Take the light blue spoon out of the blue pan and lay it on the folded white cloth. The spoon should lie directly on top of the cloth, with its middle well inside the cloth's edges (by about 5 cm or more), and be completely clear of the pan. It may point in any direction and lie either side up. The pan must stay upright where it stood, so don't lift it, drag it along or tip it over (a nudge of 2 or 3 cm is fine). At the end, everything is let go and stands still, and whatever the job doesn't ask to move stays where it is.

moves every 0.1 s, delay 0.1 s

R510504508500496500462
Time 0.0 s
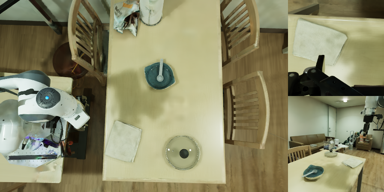C582 R432748266508599489499511599088e308677258

R520508517500492500462
R537514531500484499465
R550519542499479499474
R559522549499476500484
R564524551499475500493
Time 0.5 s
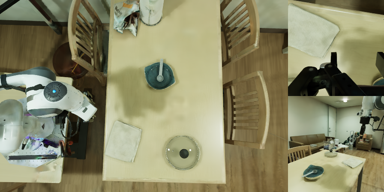C582 R440753274511599491485511598053e315675258

R567524551499474500500
R569524549498473500500
R569525549498473500500
R569525550498473500500
R568526550498473499500
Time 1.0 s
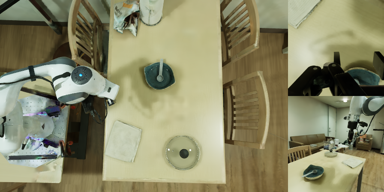C582 R461763293515599495455512589050e340672260

R568527550498474499500
R568529550498474499500
R569530550498473499500
R569531551499473498500
R569533551499473498500
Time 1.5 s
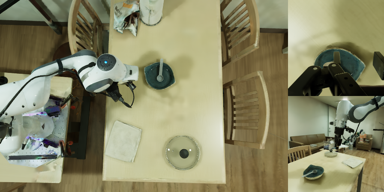C582 R482774312517599498429513569050e366677264

R568536550499474498500
R567537549499474498500
R566541548499474498500
R566544548499474498500
R562551544499473498500
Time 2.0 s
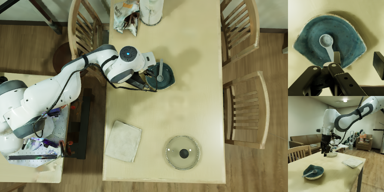C582 R502788329518598503411515542050e389692269

R558556541499473498500
R546555531499477498500
R536552522500480498500
R526532513500487497500
R519514507500492497500
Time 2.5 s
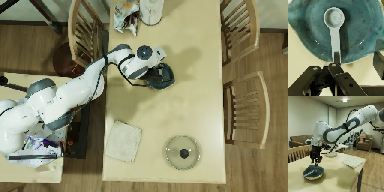C582 R516809340517598508402515515050e405712275

R514500504500496497500
R510493504500497498500
R508493503499498498500
R506496502
R504499500
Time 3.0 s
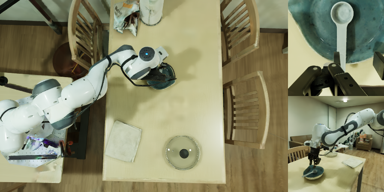C582 R519811342518598509402517511050e408716276

R502502499
R500502499
hold
hold
hold
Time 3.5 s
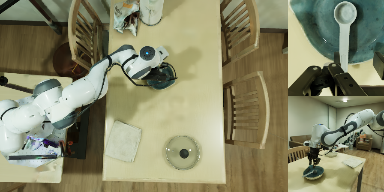C582 R520811342519598509402518510050e408717276

hold
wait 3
R506510498
R512520497501500499500
R518536496501500498500
R522548496501500497500
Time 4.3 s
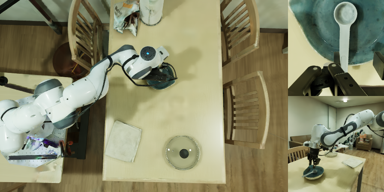C582 R520813342518598508402517510050e409720276

R522549497502500496500
R519546499502500496500
R515533501501500496500
R512522502501500497500
R511511503501499497500
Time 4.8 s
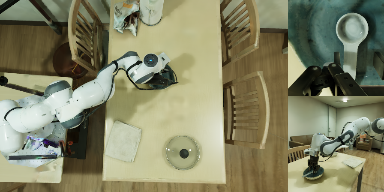C582 R524830340518598509402517510050e413730277

R510505503500499497500
R509502502500500497500
R507501501500500497500
R506501500
R506501500
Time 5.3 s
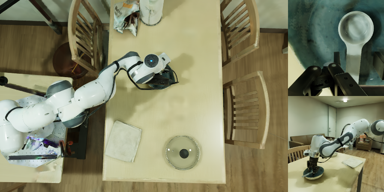C582 R525832341519598510402518510050e414733278

R506501499
R505501500
R503501501501500498460
R502501501501500499460
R500501500500500500460
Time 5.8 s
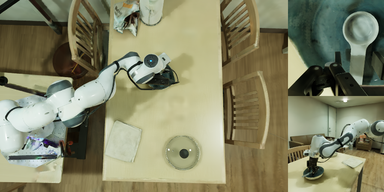C582 R527832341521597510403520509042e413733278

R499500500500500500463
R499500500500500500472
R499499500500500500481
R499499500500500500481
R499500500500500500481
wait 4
R499489499
R499478499
R497460497
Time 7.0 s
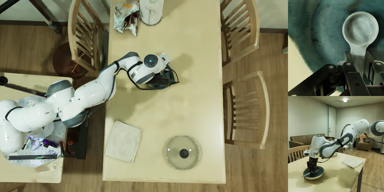C582 R527832341522597510403521509019e413733278

R495444494
R489441489
R482444484500500504490
R480463486500500505490
R480481490501500506490
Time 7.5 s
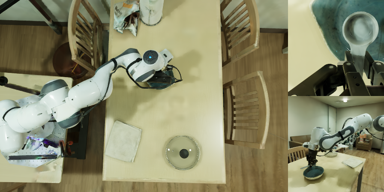C582 R530814339526596509404525510019e411725277

R481494495501500506490
R483501498501499505490
R484501499501499505490
R486499499501499504490
R489496499501500504490
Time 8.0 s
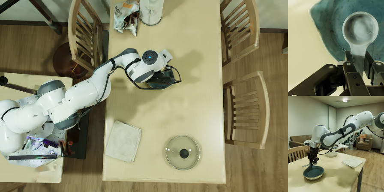C582 R527812338524597509403523510019e410720276

R493495498
R496496499
R498499500
hold
R501502501
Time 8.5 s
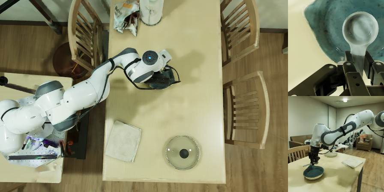C582 R524810337521597509402520510019e409718274

R502502500
R503501501
R503501501
R503501501
R503501501
R503501501
R503501501
R503501501
R503501501
R503501501
R503501501
R502500501
R502500501
hold
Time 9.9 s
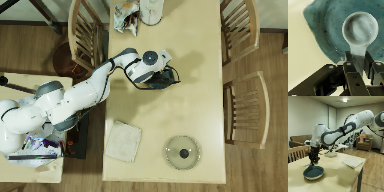C582 R525811337521597510402520510019e409719274

hold
hold
hold
hold
hold
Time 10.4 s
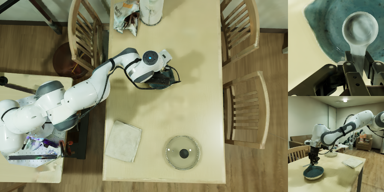C582 R525811338521597510403520510019e409719274

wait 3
R494498488
R488496477
R476494456
R465490438
R454487426499499500490
R444485422498498500490
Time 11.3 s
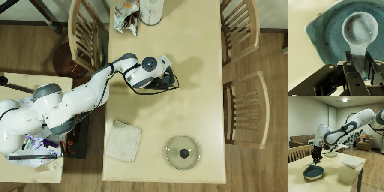C582 R523811327521597509403520511019e407713269

R438486423497498500490
R434488425497498500490
R433491427497498500490
R434493428497498500490
R436495428497498500490
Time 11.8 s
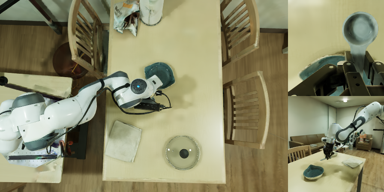C582 R510808298520598505403520510019e396696257

R437495429497498500490
R438497430497499499490
R440498430497499499490
R440501431497498499490
R442503432497498499490
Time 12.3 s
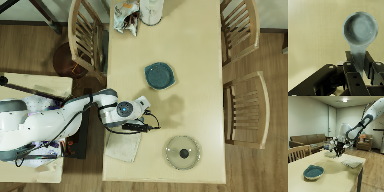C582 R494808270519598502402519510019e383685250

R443506432497498498490
R444509433497499498490
R446515434496499498490
R447520435496499498490
R453526445497499498490
